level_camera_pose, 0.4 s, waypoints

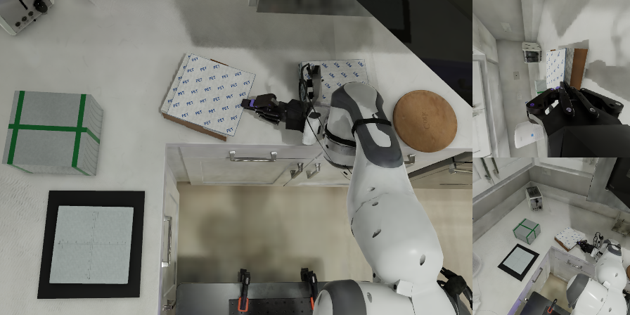R 86 909 360, -89 31 32, 29 95 -10, 3. Camera 990, 6 97 23, 100 -6 0
R521727340411531532529595490003

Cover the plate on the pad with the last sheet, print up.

R519713337406512532511599496000
